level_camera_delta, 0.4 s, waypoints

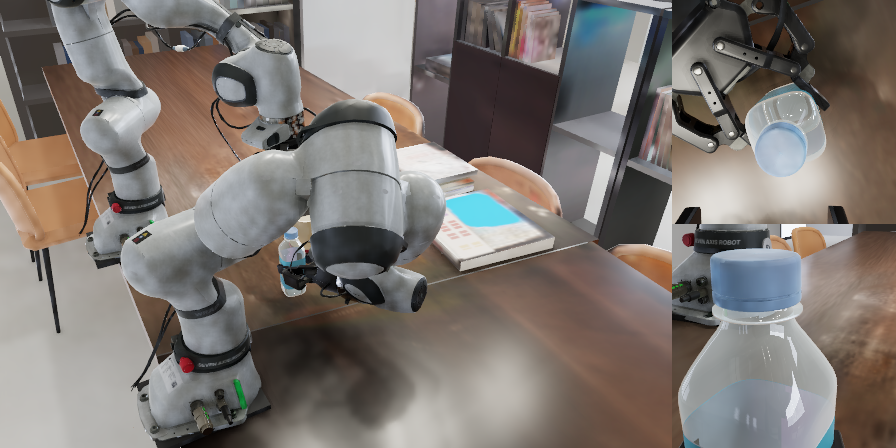R -104 760 1067, -75 23 62, 64 1 77, 59. L -97 622 1088, 5 100 3, -100 5 -7, 63. Camera 838, 0 52 85, 100 0 0

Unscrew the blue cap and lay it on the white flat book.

R500504499499502497461 L500500482497503505499
